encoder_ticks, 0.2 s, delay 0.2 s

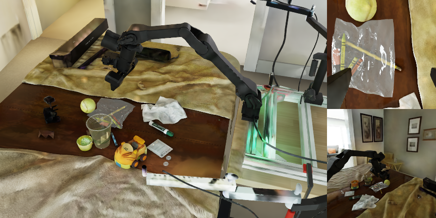R joints 6 136 126 -60 4 9, 543 46 148, 35 -3 -94, -6 -100 1, 86. Camera 53 1079 900, 22 -76 -62, -96 -28 0
2117,3597,3484,1369,2090,2146,86

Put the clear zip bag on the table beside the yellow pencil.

done
